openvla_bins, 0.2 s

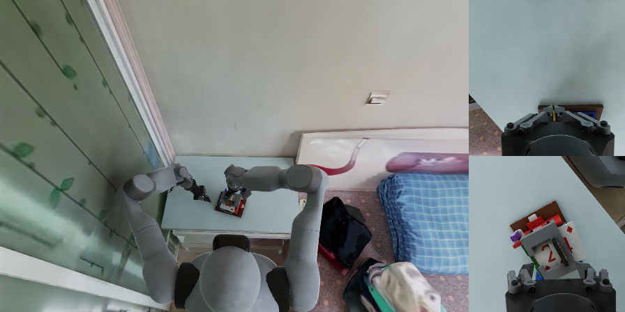R -23 222 1367, -13 45 89, -69 60 -40, 69. L -144 266 1460, 53 60 60, 29 -79 54, 4. Camera 1396, -2 -56 -83

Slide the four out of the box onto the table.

126 132 122 128 145 150 255 128 128 128 128 128 128 8
